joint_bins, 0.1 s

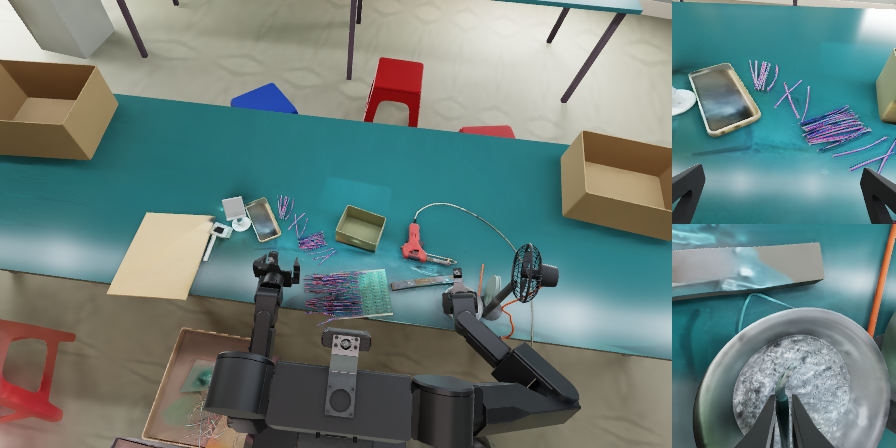R joints -22 58 49 -110 -43 -40 67, 384 -364 46, 39 -20 -90, 6 -97 24, 10. L joints -2 -4 2 114 6 0 -43, 438 225 116, 93 -2 -37, -1 -100 2, 99. Camera -102 18 1269, 52 3 -86, 10 -99 2

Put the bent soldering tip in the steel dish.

128 128 128 128 128 127 129 51 128 128 128 128 128 128 128 252
